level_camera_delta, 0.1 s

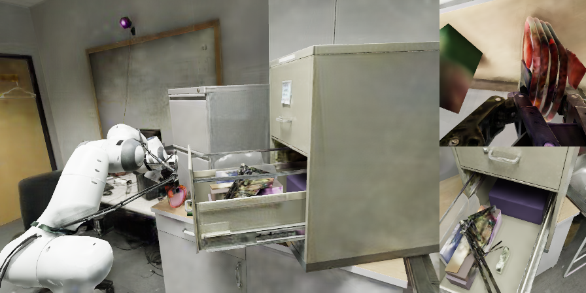R -287 542 1276, 25 93 26, -71 -1 71, 32. Camera 659, -1 23 97, 100 5 0

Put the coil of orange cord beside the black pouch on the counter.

R500501496499500501524
